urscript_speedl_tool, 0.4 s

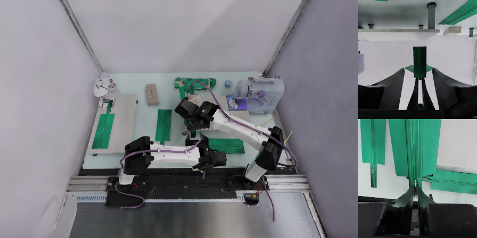R 52 762 417, -5 84 54, 99 -1 12, 8. L 61 801 376, -9 65 75, -99 0 -12, 54. Camera 958, -2 86 51, 100 2 0

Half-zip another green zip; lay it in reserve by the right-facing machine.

speedl(in_tool([0.000, 0.000, 0.000, 0.00, 0.00, 0.00]), a=5) # right
rq_move(252) # right
speedl(in_tool([-0.011, -0.001, 0.021, 0.00, 0.00, 0.01]), a=5) # left
rq_move(97) # left
